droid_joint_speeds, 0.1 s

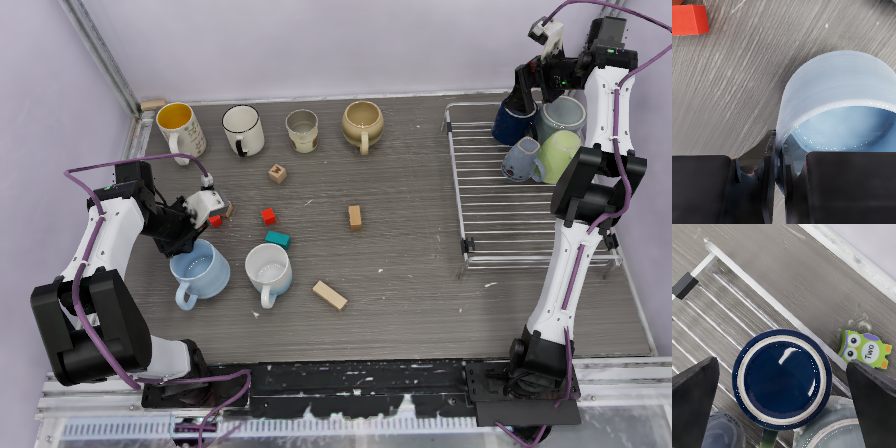R joints -18 144 145 -56 -44 -43, 585 -383 169, 62 53 -58, 65 -76 -1, 89. L joints 12 80 55 -52 21 70, 264 331 103, 28 -32 -91, -85 -51 -8, 6. Camera -178 0 942, 50 3 -87, -1 -100 -5

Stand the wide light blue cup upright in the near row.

[0.00, 0.05, 0.04, -0.04, 0.01, 0.01, 0.00, -0.24, 0.00, -0.08, 0.19, -0.39, -0.18, 1.00]
